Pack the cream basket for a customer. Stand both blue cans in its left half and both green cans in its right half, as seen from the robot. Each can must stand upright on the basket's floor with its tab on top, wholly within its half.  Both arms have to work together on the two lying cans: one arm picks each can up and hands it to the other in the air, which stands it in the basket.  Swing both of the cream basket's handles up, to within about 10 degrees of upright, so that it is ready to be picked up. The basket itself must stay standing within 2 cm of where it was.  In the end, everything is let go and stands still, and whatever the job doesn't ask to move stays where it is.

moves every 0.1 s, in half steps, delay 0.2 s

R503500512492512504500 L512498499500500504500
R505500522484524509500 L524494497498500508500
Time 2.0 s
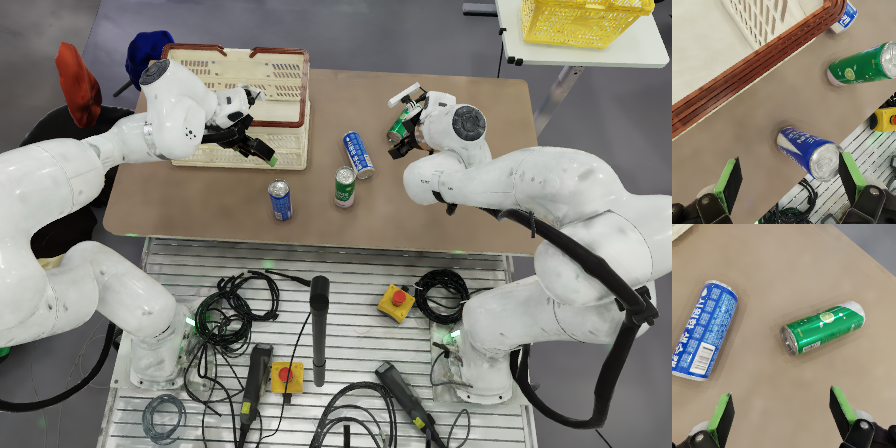C564 R553754435482585550577481560087e600645312 L463743408546588504577462448087e382650304

R506500536480528509500 L538490498499500512500
R504502536480528509500 L542490500499500512500
R506504538480530509500 L546492498499498512500
R506502542480530509500 L550492496499500512500
R506504546480530507500 L556490495499500514500
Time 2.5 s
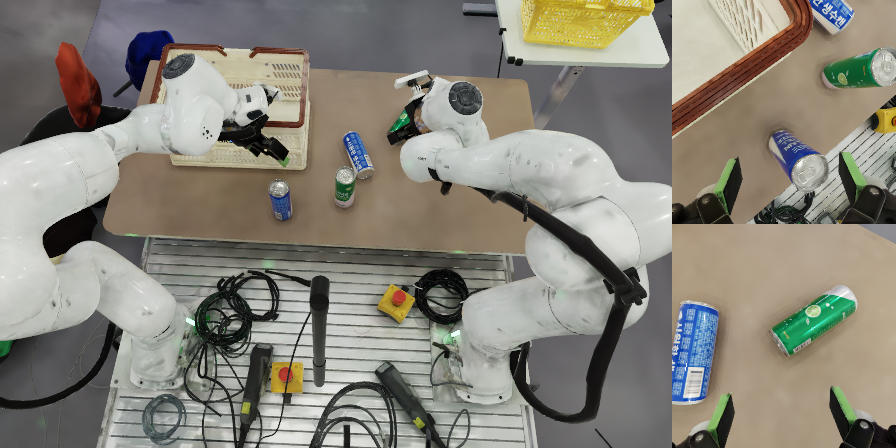C564 R555755441486590541590495543087e598645318 L471741407539592504579468448087e386648307

R506506548480532507500 L560488497499498514500
R506506548482532505500 L564490497499498514500
R506506548482532503500 L564492497499500514500
R506508548482534503500 L566494497499500514500
R508510548482534503500 L568494497499500514500
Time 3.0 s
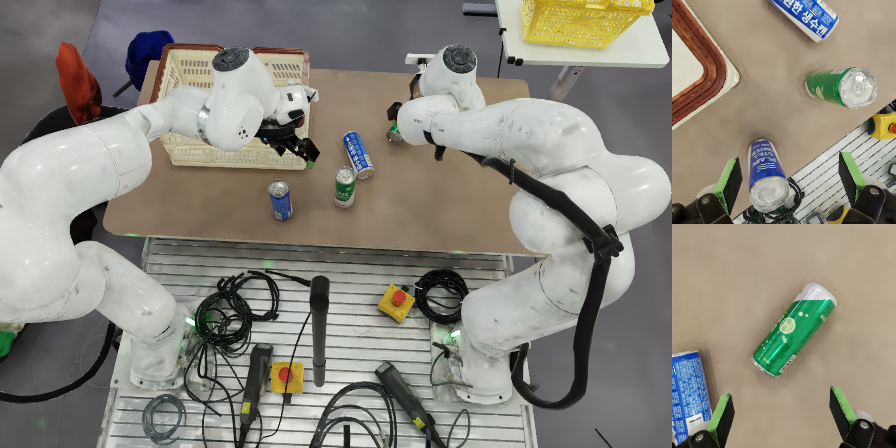C564 R557756452490595528599507514087e596647332 L486739406528596503583477449087e394647314

R510512546482534501500 L566496497499500514500
R508512542482534501500 L562498499499498514500
R506512538484532499500 L556502499499498514500
R505512530486530499500 L548506498499500514500
R503508518490518498500 L530504499498500508500
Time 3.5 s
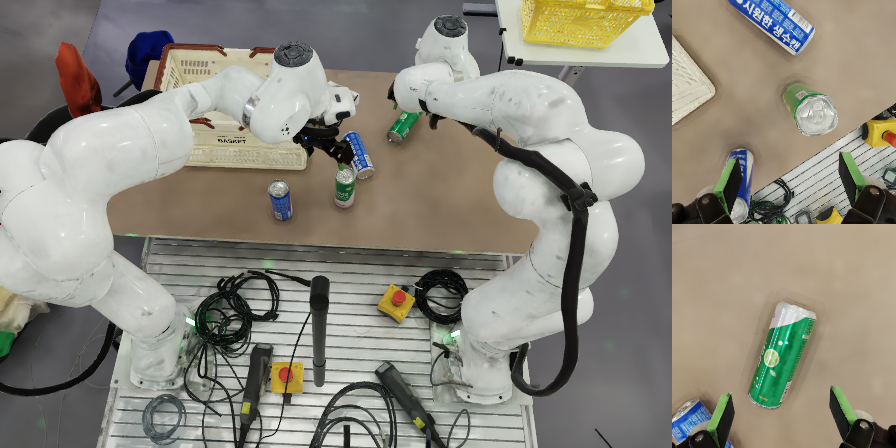C564 R559760463494599515598509480087e594652346 L503738404516599502585487449087e405647325

R501506514492516498500 L522504501498498508500
R503508512492520498500 L518506499500498508500
R503510512492518496500 L526508499500500510500
R500508510494512498500 L520508499500500506500
R500504506496510498500 L508508504498500506500
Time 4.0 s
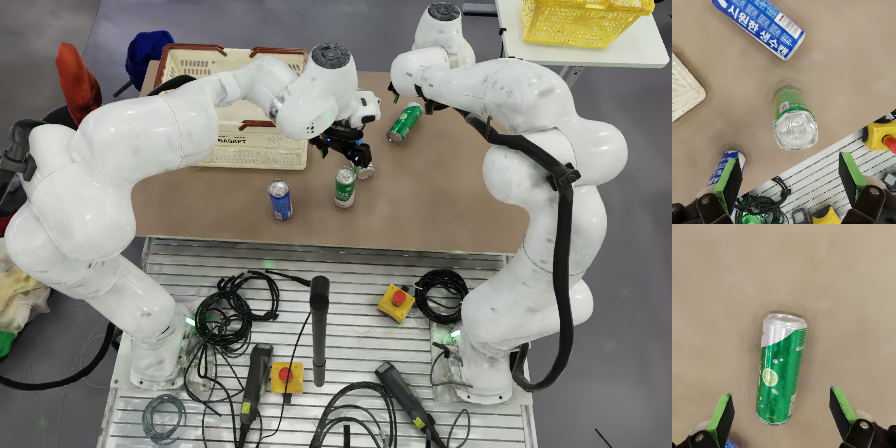C564 R560763468497600506592505461087e592656354 L511740403508600501586494449087e411648332

R500504504496512498500 L504508502500500506500
R500508504494512498500 L506512500500500508500
R500508504494512498500 L508512500500500506500
R502508504494512498500 L506510500498498506500
R500504502496508498500 L504506502
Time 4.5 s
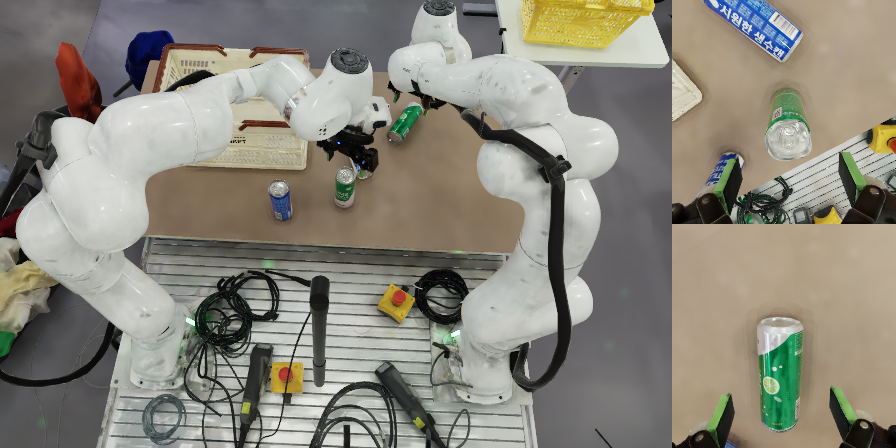C564 R560765469499600502587502451087e591659358 L513743403502600500586498449087e415650336

hold
hold
hold
hold
hold
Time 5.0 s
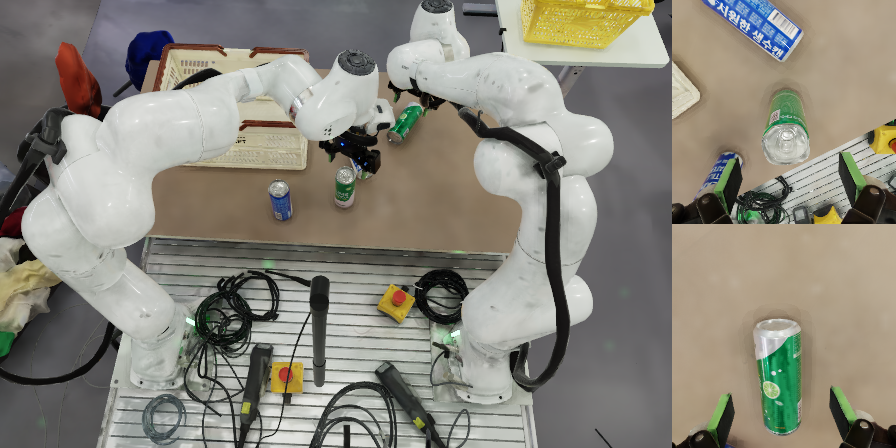C564 R561766469500600499585500447087e590660360 L514745403500600500586500449087e417651338

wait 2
R500516504 L496512500
R498532506 L494524500
R498546506 L496534500
R498540502 L498532502
R500530500 L500526502
R500514500 L502514502
R500514500 L502510502
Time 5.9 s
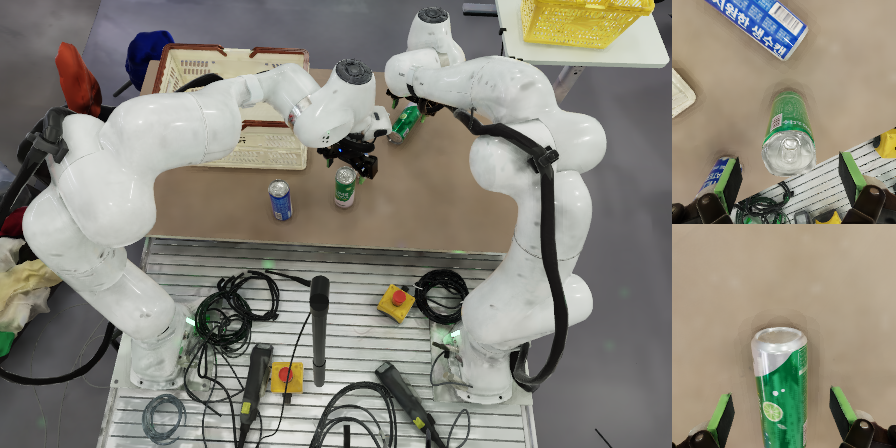C564 R560774470500600499585499447087e589662363 L513751403500600500586500449087e417651339

R500516500 L502512502
R500520500 L502516502
R500518502 L502516502
R500514502 L502512502
R500514500 L502512502
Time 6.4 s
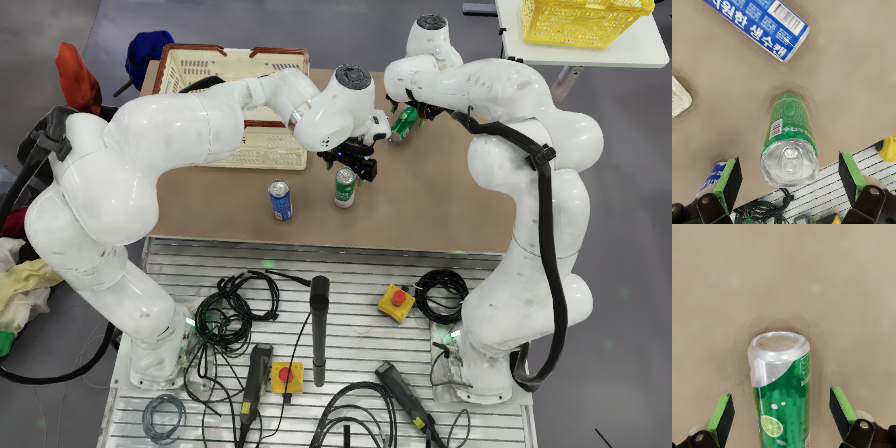C564 R560778469500600499585499447087e589663364 L513754403500600500586500449087e418651340

R500514500 L502512502
R500508502 L502508502
L500504500
hold
hold
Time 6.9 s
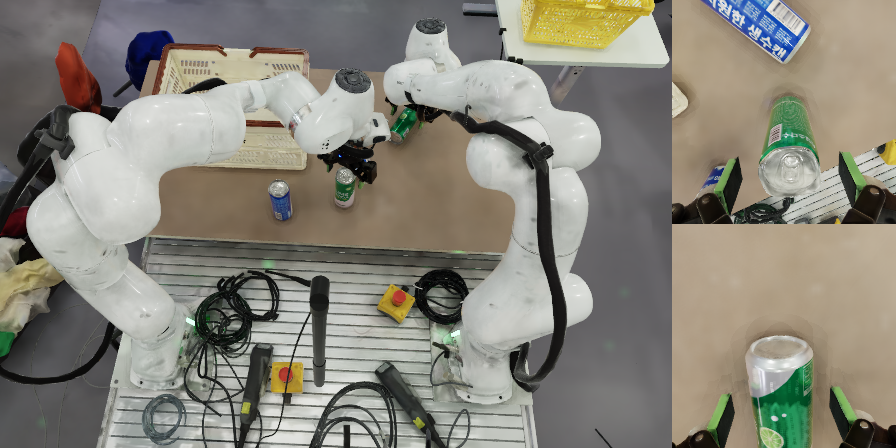C564 R560780469500600499585499447087e589664365 L513756403500600500586500449087e418651340

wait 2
R500502500500500500460 L502500502500500500460
R500502500500500500460 L502500502500500500460
R500502500500500500460 L502502502500500500460
R500500500500500500460 L500502500500500500460
R500500500500500500460 L502502500500500500460
